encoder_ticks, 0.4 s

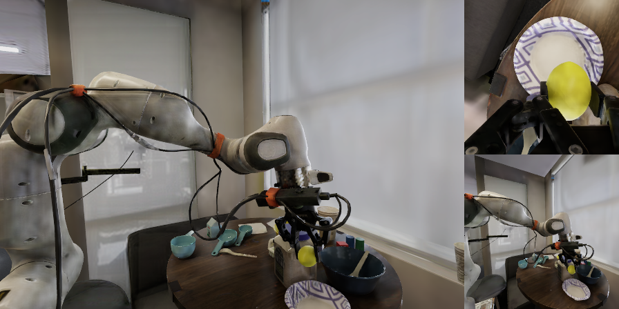R joints -12 -1 0 -113 -11 118 -33, 562 -153 140, 8 -17 -98, -44 88 -19, 45. Camera 165 -555 427, 44 90 -7, 90 -44 -2
1917,2034,2049,767,1922,3388,1678,45

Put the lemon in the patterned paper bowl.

1911,2084,2036,721,1906,3492,1682,6
